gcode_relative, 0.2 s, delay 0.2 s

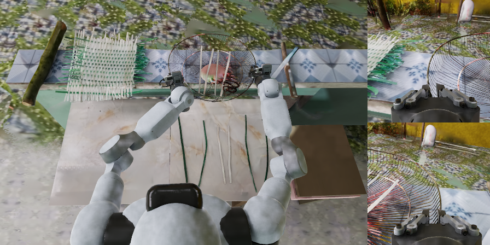R 818 -443 187, 86 -6 -52, 0 -99 11, 15. L 783 5 206, 85 14 -51, 15 -99 -2, 14. Camera 6 -10 1223, 43 -3 -90, -6 -100 1

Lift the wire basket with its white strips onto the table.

T1 G91 G1 X-0.4 Y0.3 Z0.9 A0.0 B0.0 C0.0 S0.0
T2 G91 G1 X0.3 Y0.1 Z1.0 A0.0 B0.0 C0.0 S0.0
